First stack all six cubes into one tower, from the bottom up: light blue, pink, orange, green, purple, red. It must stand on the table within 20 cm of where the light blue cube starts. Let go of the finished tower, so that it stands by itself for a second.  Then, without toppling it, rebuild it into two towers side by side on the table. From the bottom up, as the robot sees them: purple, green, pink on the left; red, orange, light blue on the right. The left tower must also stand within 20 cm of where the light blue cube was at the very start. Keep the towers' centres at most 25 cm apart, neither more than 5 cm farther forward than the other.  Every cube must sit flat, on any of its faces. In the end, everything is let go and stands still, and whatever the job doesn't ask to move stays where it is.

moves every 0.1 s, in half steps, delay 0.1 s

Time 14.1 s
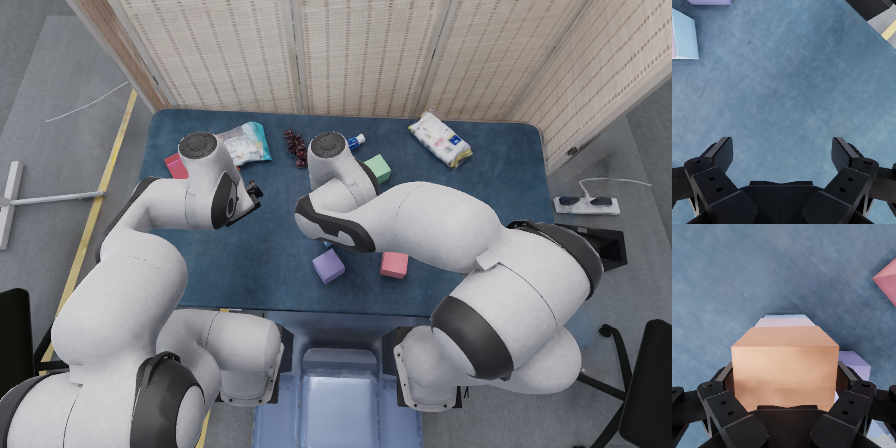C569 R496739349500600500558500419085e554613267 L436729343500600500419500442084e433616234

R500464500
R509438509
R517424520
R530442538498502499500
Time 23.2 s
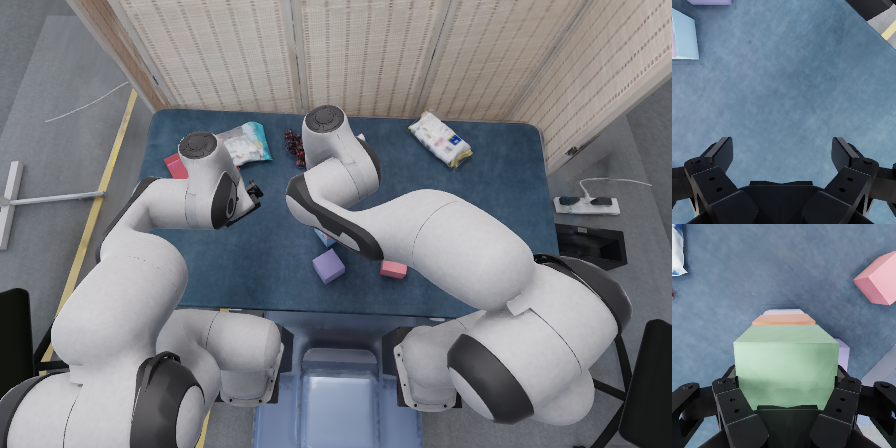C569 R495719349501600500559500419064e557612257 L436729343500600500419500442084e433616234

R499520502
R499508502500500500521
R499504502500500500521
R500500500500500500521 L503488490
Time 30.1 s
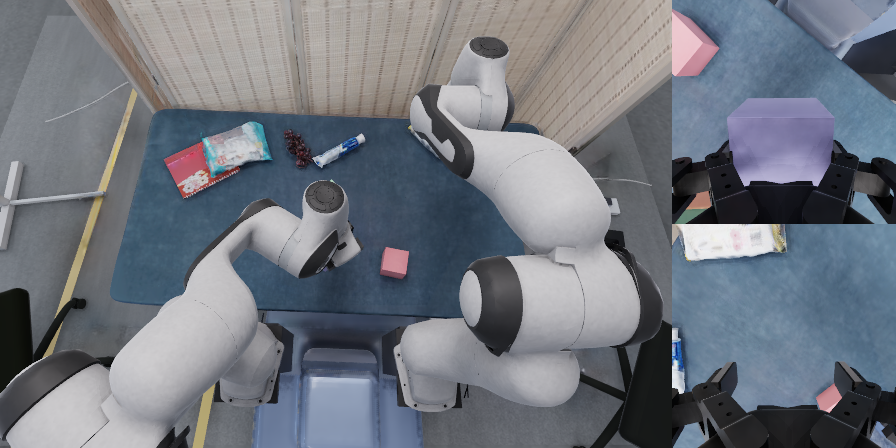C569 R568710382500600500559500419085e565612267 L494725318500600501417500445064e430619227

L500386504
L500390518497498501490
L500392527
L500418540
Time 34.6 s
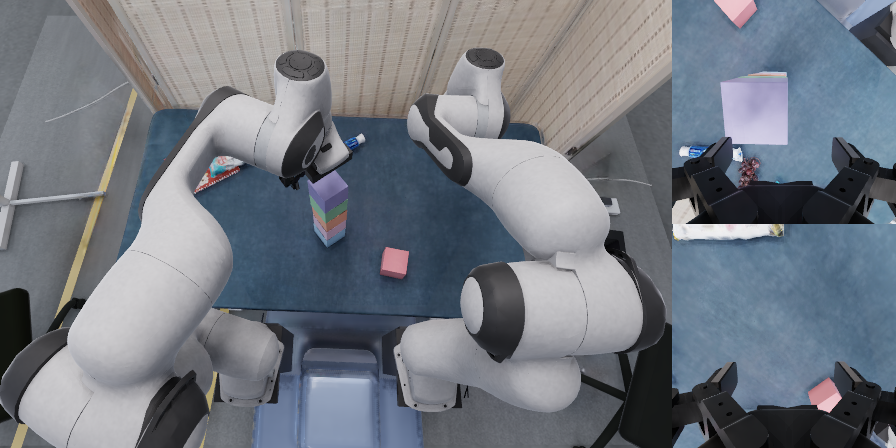C569 R565716374499600497565499424085e565612263 L483685348499600501419500441085e435615237

R477540444498486504500 L433504491
R480540447496488503500 L433510491
R478540446497488501500 L431510490
R478538446496486503500 L431510490
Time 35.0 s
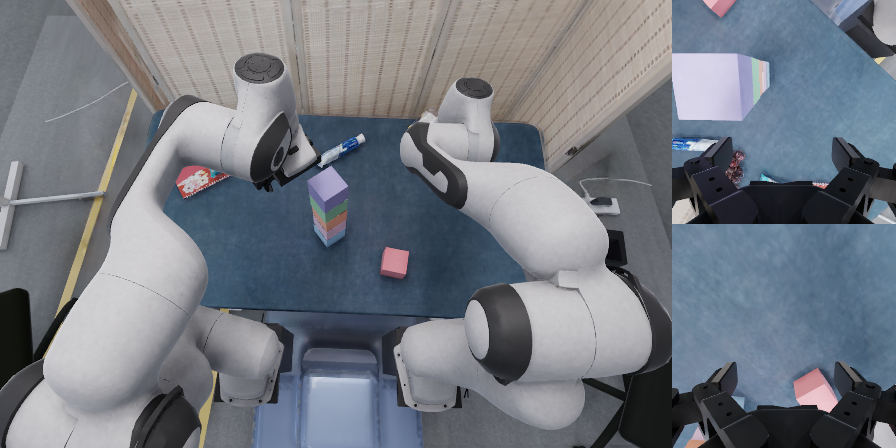C569 R561724362497600493572497431085e565611258 L468686346499600500419500441085e432617231

R478538446498486504500 L431510490
R481538445498488504500 L433510491
R478540446498488504500 L433508491
R476540445496486503500 L433508491
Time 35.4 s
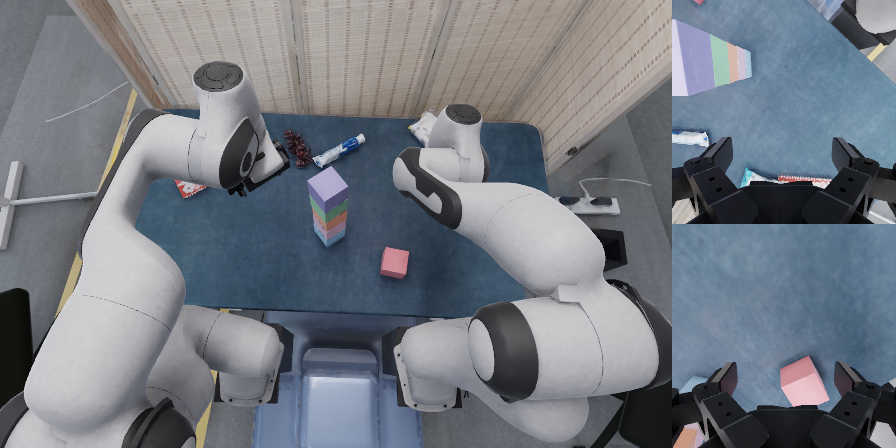C569 R556733351495599490579498439085e566612254 L454688344499600501419500441085e431619226

R477540448496486503500 L433508491
R480540447498486504500 L434510489
R480540447498488504500 L436510490
R481540450497488501500 L439510492
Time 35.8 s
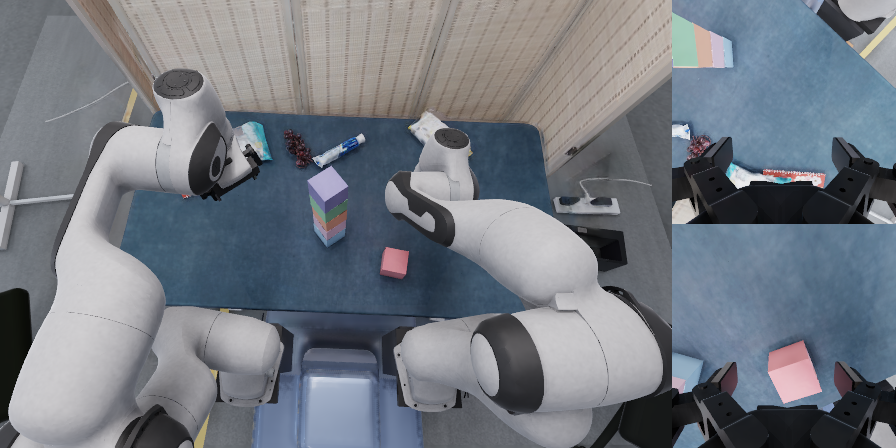C569 R552741340494599486585498447085e566612251 L439690342499600500419500441085e430621222

R481536454497486501500 L445508493
R484532461498486504500 L452508493
R488532462497488505500 L456506493
R488528467496488503500 L460506495
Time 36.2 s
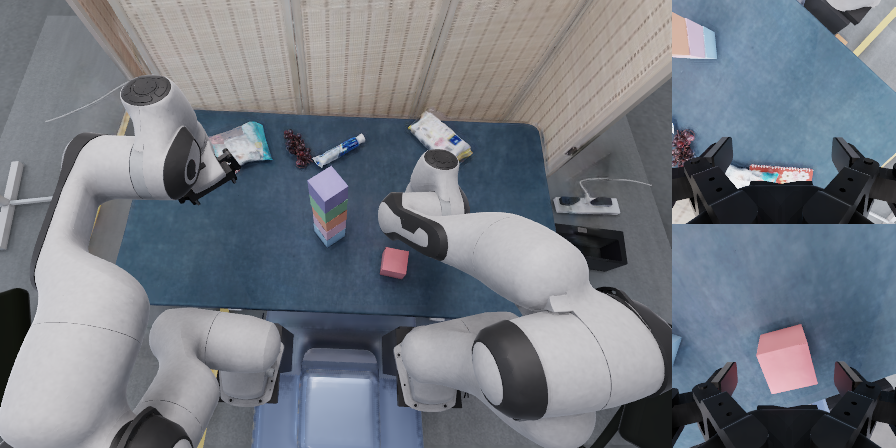C569 R548748331494598483590498457085e566612251 L428691341499600500419500441085e430622220

R488528471496486503500 L466506496
R489524477496486503500 L470506498
R491524478496488503500 L472506497
R492520480496488503500 L474504498
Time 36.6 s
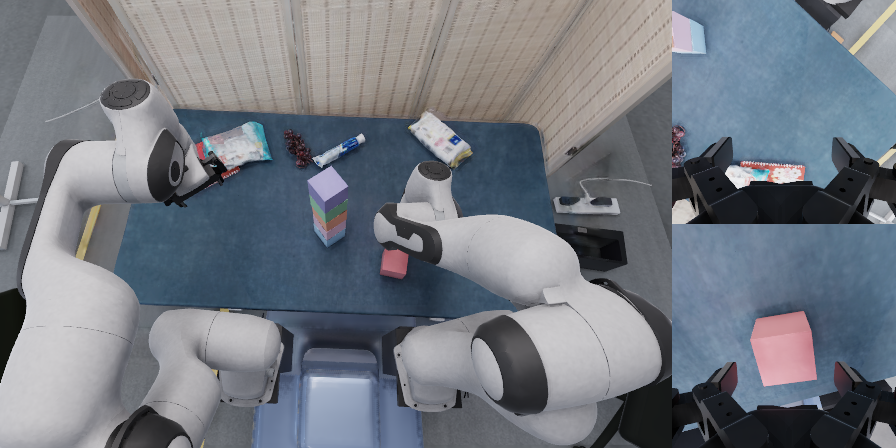C569 R546753325494597478594498466085e566612253 L422692340499600500419500441085e430623220

R491520482498486504500 L477504497
R498512490499492502500 L487502498
R497512492499494502500 L487502498
R497512492497492501500 L487504498
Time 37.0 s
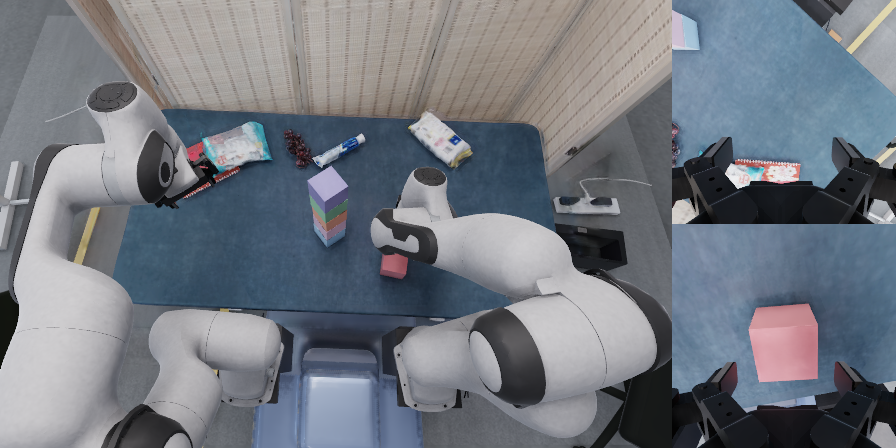C569 R545756323494597476596499473085e566611256 L418692339499600500419500441085e430623219

R497512492 L487504498
R498510495499496502500 L491504500
R496510494499494502500 L491502500
R497510492 L489502499
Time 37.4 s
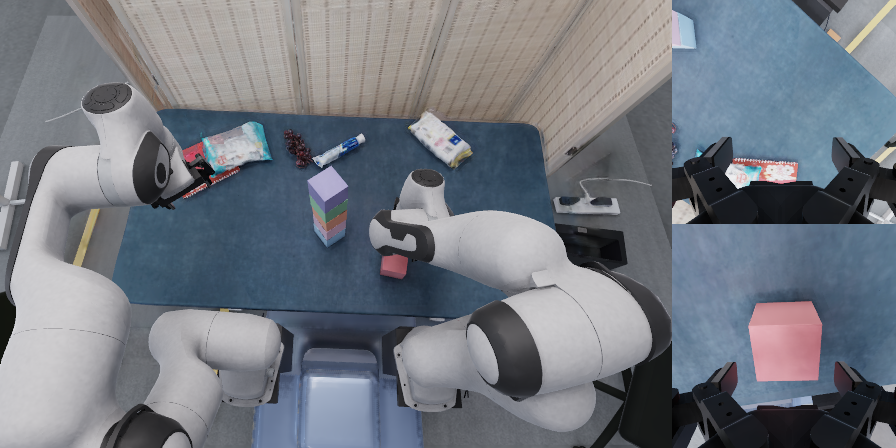C569 R544758321494596474598500478085e565611258 L416693339499600500419500441085e430623219

R498512495 L488502501
R500512496502498501500 L488502501
R500510496 L493502501
R500506500
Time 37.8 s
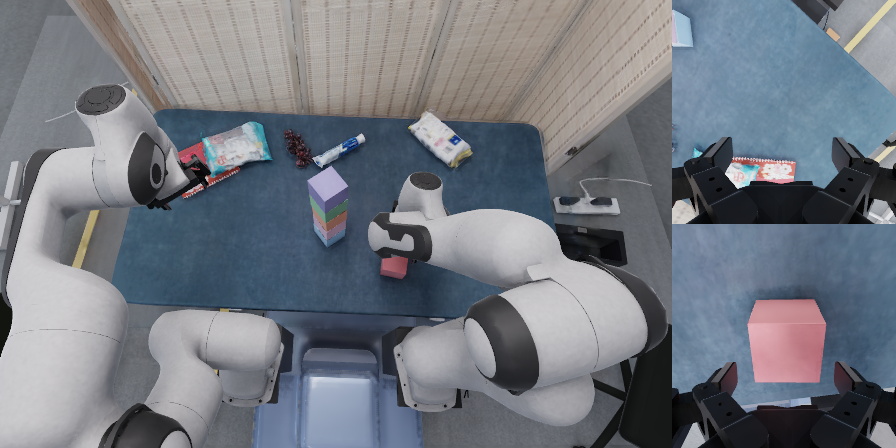C569 R544760320494596474598500479085e565611260 L414693339500600500419500441085e430623219

hold
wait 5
R501520498
R501538498498498499500
R501554498
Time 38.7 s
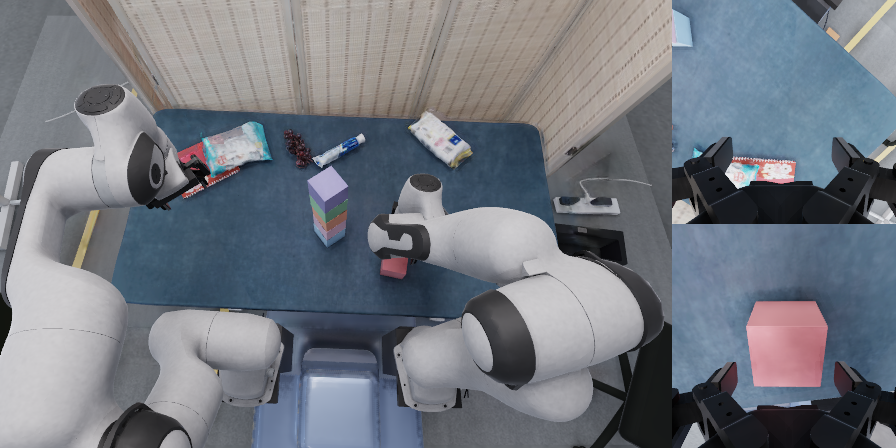C569 R544764320495596474598500480085e563612265 L414693339500600500419500441085e430623219

R498552504
R498536504
R499522502
R499506502501500503460
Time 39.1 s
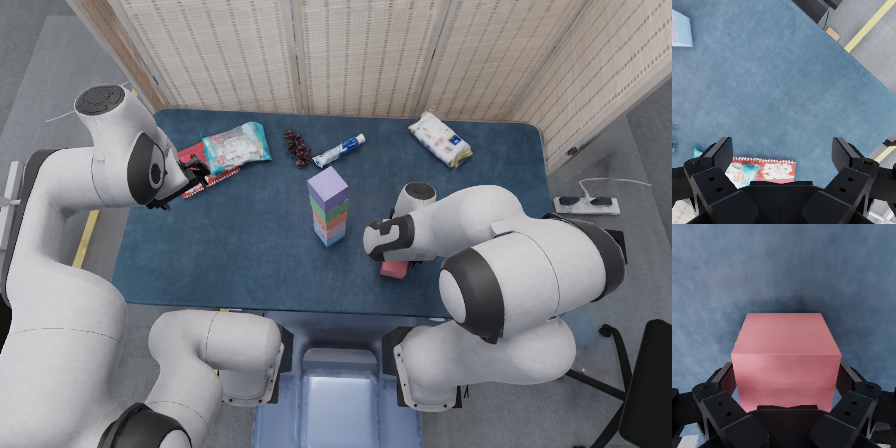C569 R544773320495596474598500480085e559614275 L414693339500600500419500441085e430623219

R499500502502500501460
R499496502500500500460
R498496499500500500460
R498480499500502500460
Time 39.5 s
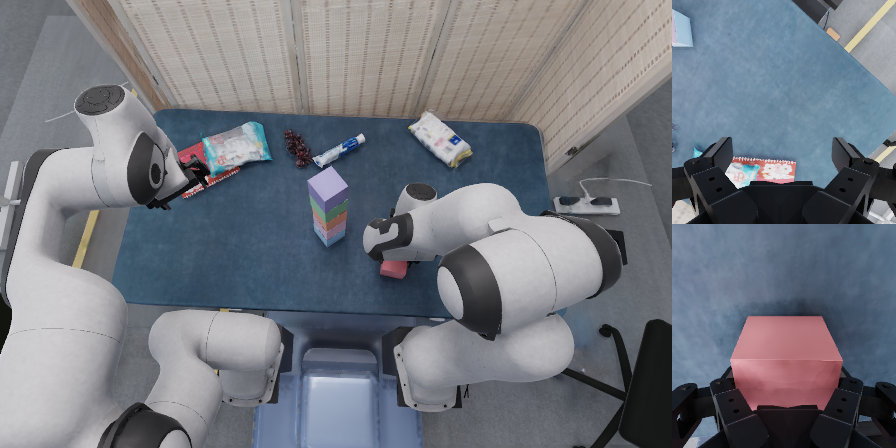C569 R544773320494596474598500480065e560613274 L414693339500600500419500441085e430623219

R498464499500502500460
R501432498498506499460
R503414499498512499460
R500394500500512500490
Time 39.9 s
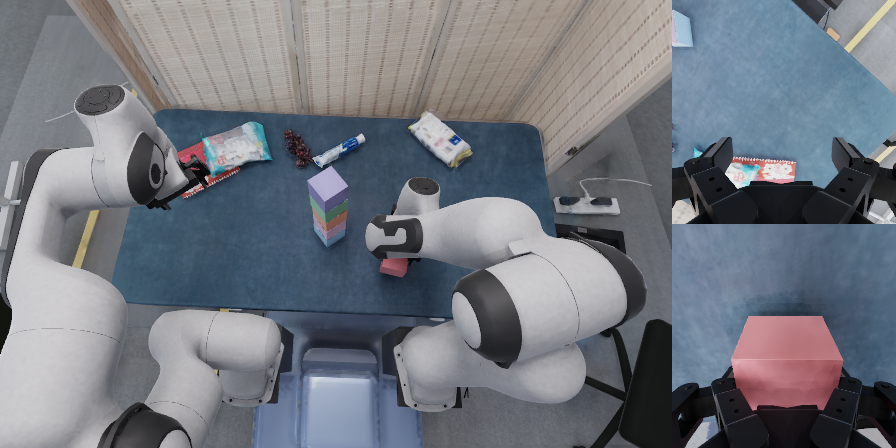C569 R543761321493596474597501475065e564612261 L414693339500600500419500441085e430623219

R498388499501512498490
R495386502499512497490
R493384505499512497490
R490386506498512499490
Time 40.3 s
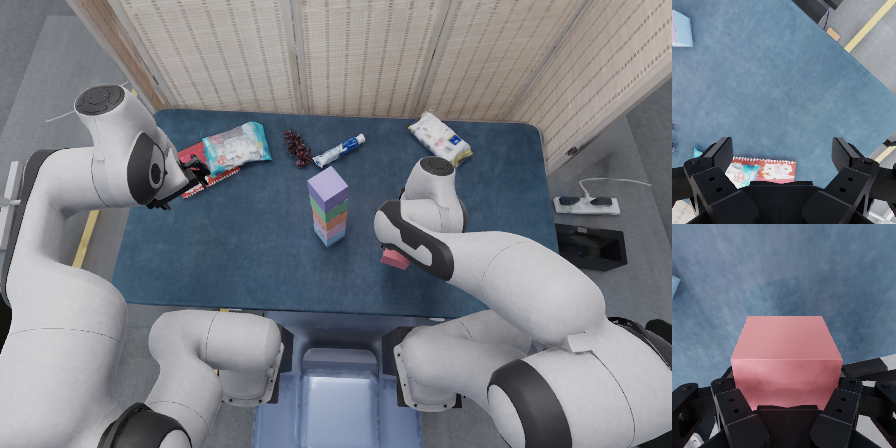C569 R541737321490596475594501466066e571614238 L414693339500600500419500441085e430623219

R488388505499512497490
R484390510499512497490
R478390513499512497490
R469392516498512499490
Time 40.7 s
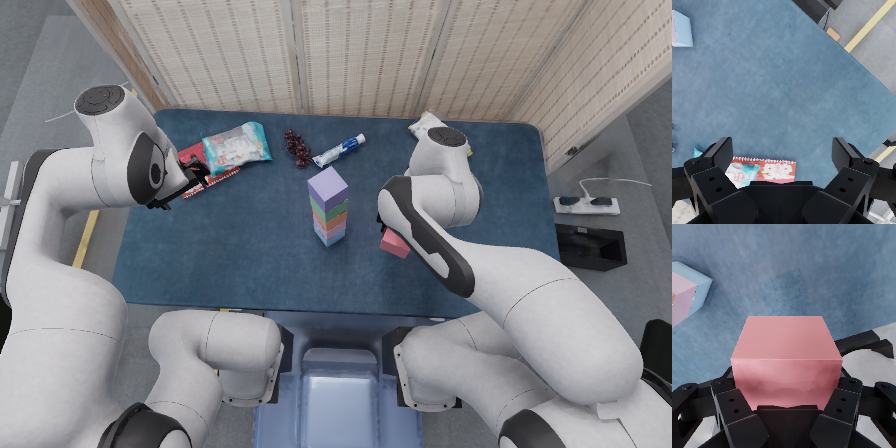C569 R537714324488597477591501458065e573617228 L414693339500600500419500441085e430623219

R464392518498514499490
R454400524498514499490
R449404530498512499490
R435418539496512498490
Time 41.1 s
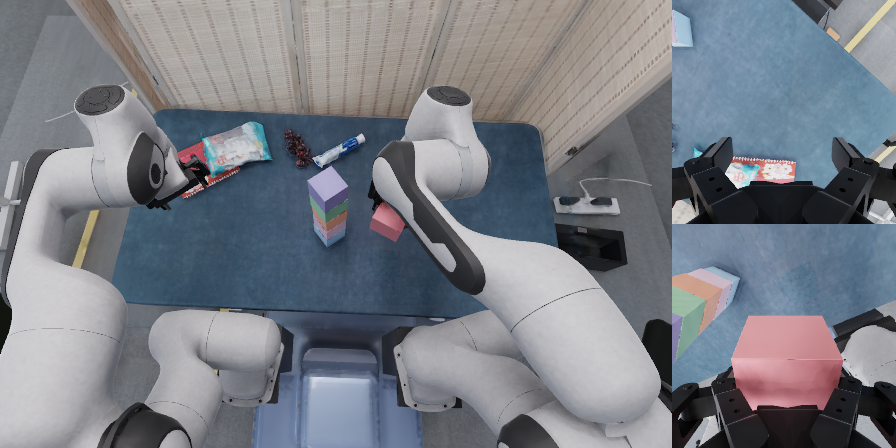C569 R528692329485596478586502449065e571617230 L414693339500600501419500441085e430623219

R427426542497512496490
R432452537499512497490
R444468530499514497490
R459484524498514499490
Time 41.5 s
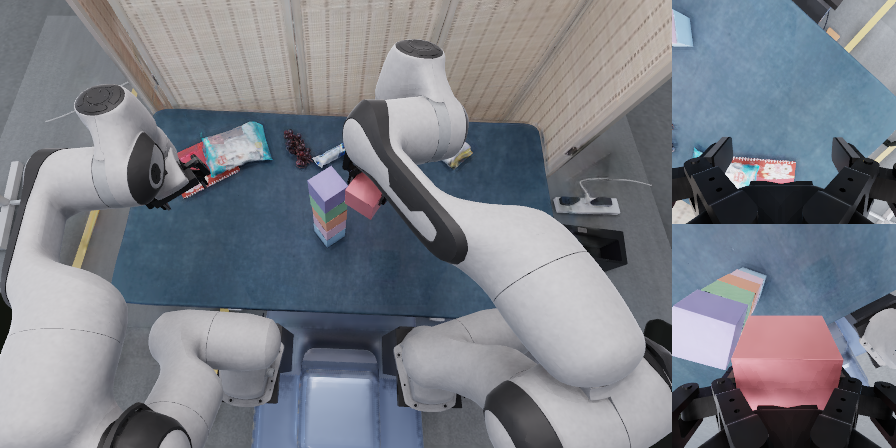C569 R514681337484596478581500441065e568613240 L414693339500600501419500441085e430623219

R457486527500512500490
R459492524500512500490
R462494521501514498490
R469496518501514498490
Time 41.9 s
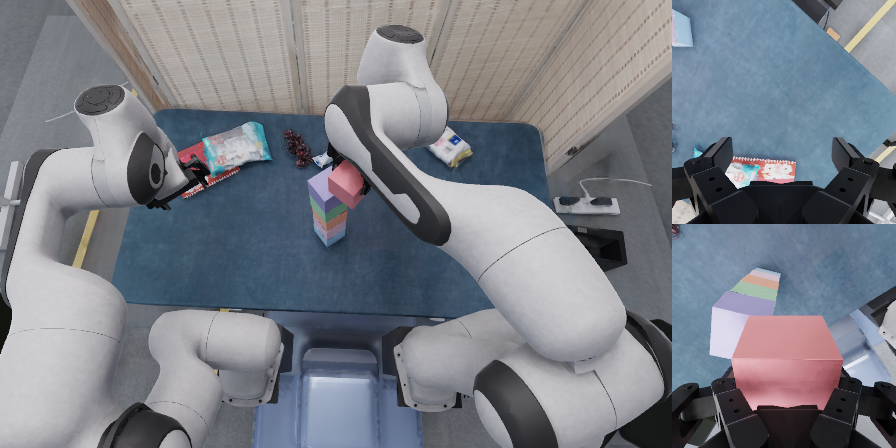C569 R505680342482596480575500434065e565612245 L414693339500600501419500441085e430623219

R469496518500512500490
R472498515498512499490
R477500515499514497490
R478502511501514498490
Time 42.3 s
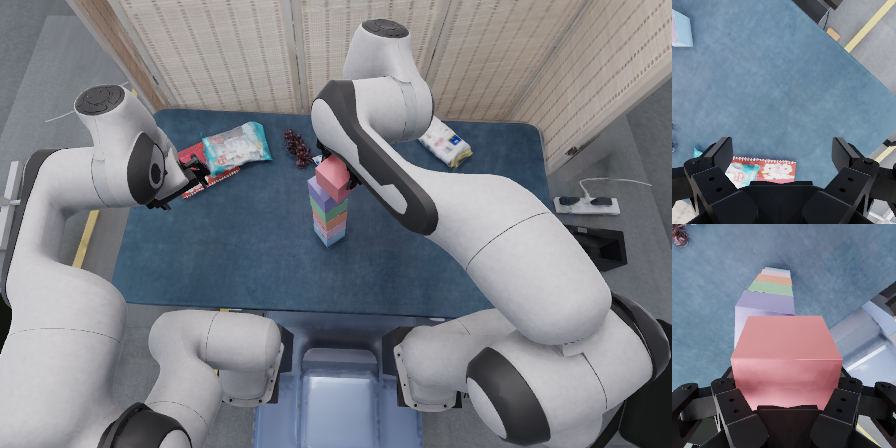C569 R499680346480596481569500427066e563612249 L414693339500600501419500441085e430623219

R481502511500512500490
R491502504500508500490
R493504505501508498490
R492504507501508498490
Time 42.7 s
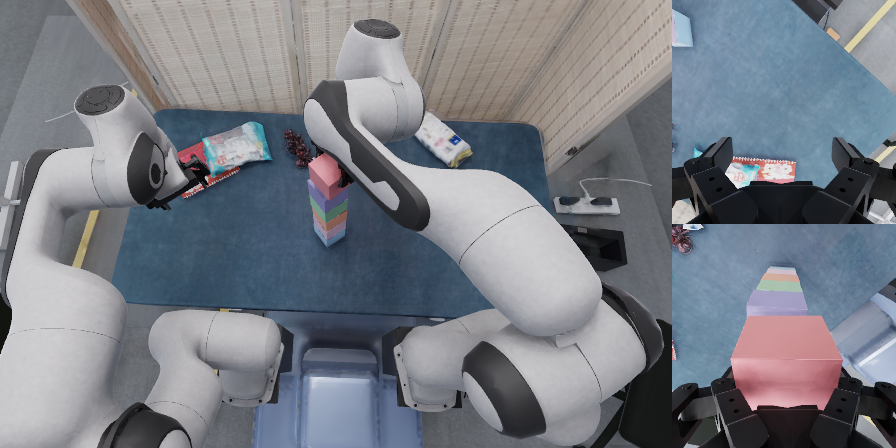C569 R496680348479596483563500423066e562612251 L414693339500600501419500441085e430623219

R492504503
R496506504500506500490
R496506504500508500490
R496506503
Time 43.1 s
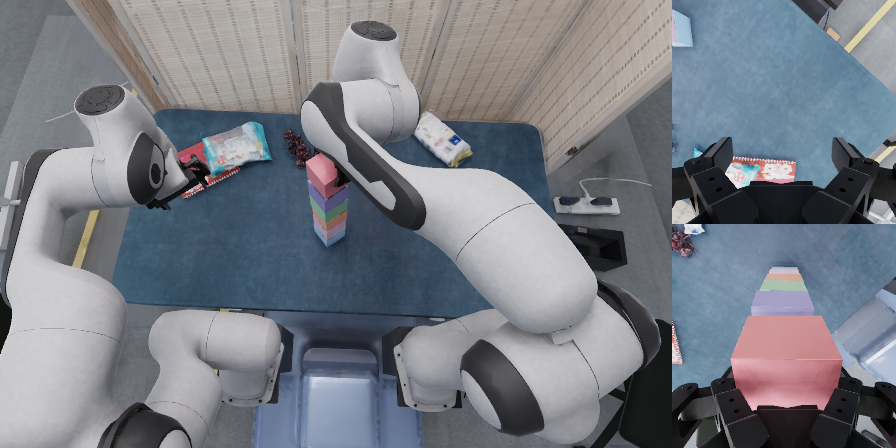C569 R495682349478596484560500420066e562612251 L414693339500600501419500441085e430623219

R497508501
R497508501
R500506500
hold
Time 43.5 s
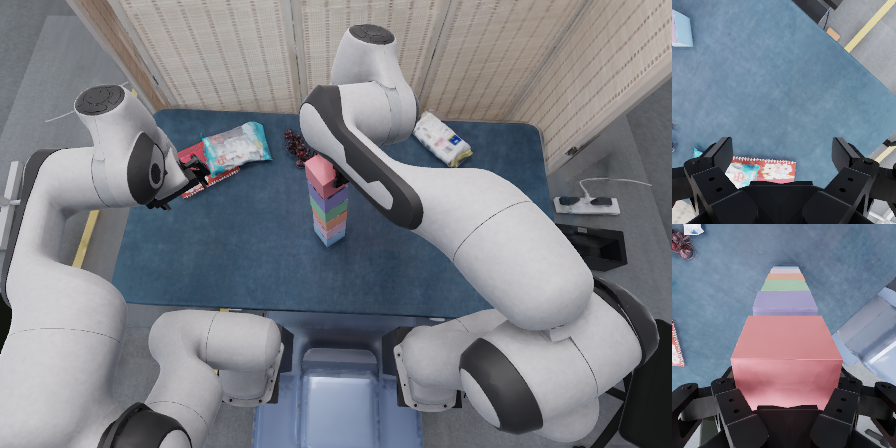C569 R494684349478596484560500420066e561612252 L414693339500600501419500441085e430623219

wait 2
R502508501
R504516502501502498490
R502520501
R502518501
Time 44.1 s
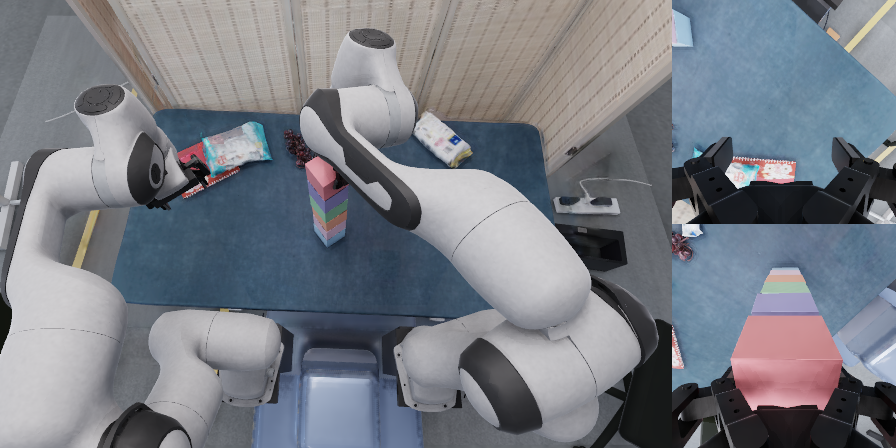C569 R494686349478596484559500419066e561612252 L414693339500600501419500441085e430623219

R502510501500500500519
R502506501500500500519
R500500500500500500519
R500498500500500500514
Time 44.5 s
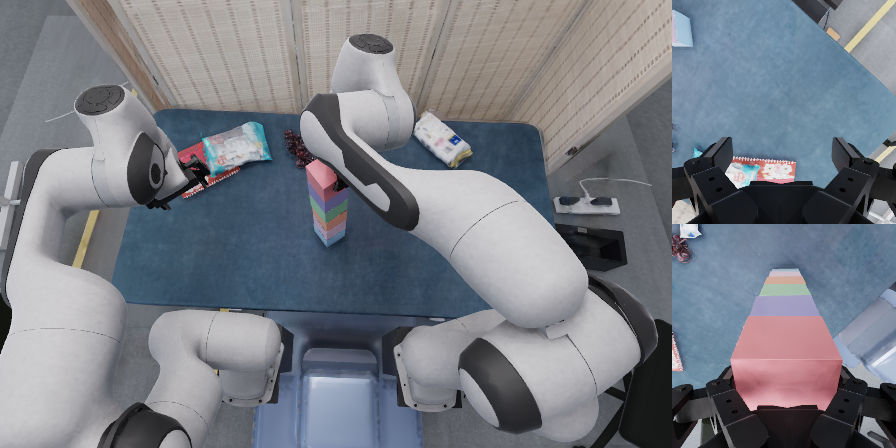C569 R495687349478596484559500419079e561612252 L414693339500600501419500441085e430623219

R500482500500500500506
R500466500
R501440498496500504500
R501428498491500509500
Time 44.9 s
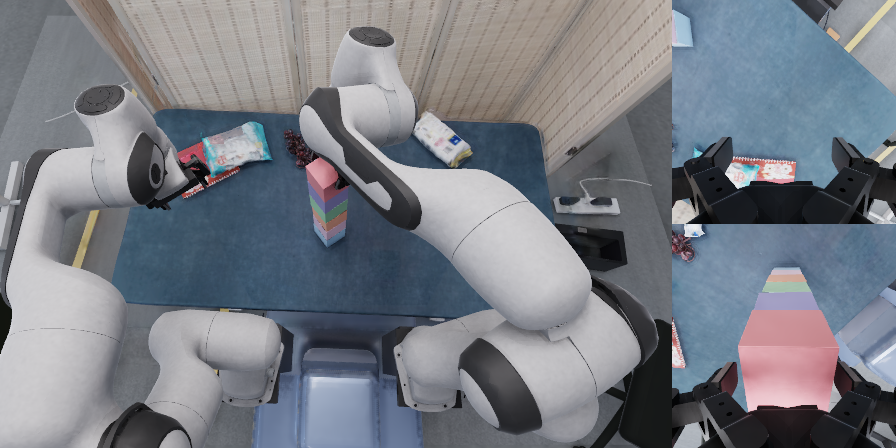C569 R494681349477596484559500419085e561612252 L414693339500600501419500441085e430623219

R501444498491500509500
R500470500494500508500
R498494499
hold
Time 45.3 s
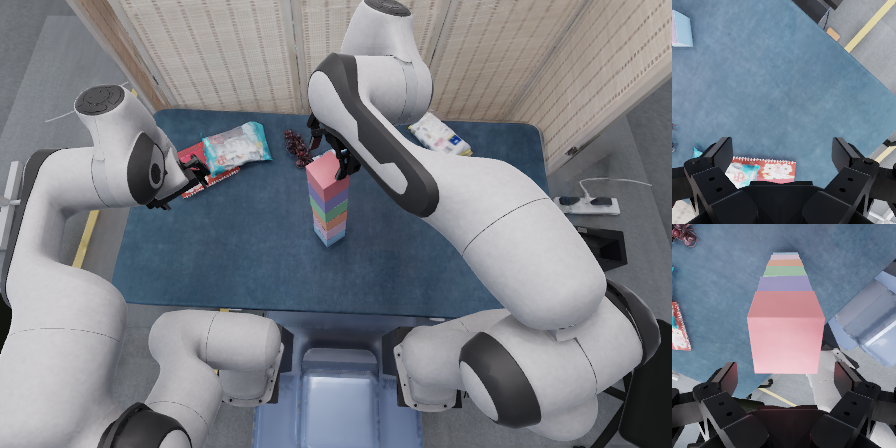C569 R494673349471594480559500419085e562612253 L414693339500600501419500441085e430623219

hold
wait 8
R500516500
R500530500
R500542500
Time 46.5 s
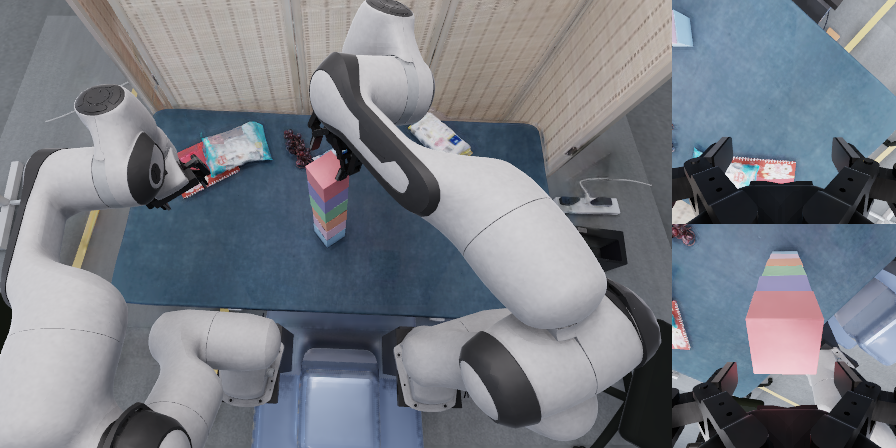C569 R494675348472594479559500419085e562612253 L414693339500600501419500441085e430623219

R499538502
R497542501
R497548501
R497542501
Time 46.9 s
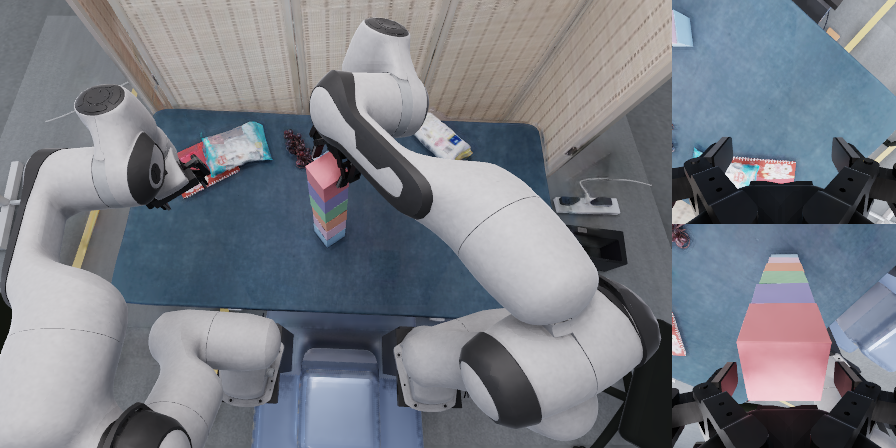C569 R495684348472594479559500419085e562612253 L414693339500600501419500441085e430623219

R496526503
R497506501500500500460
R496502500500500500460
R497500501500500500460
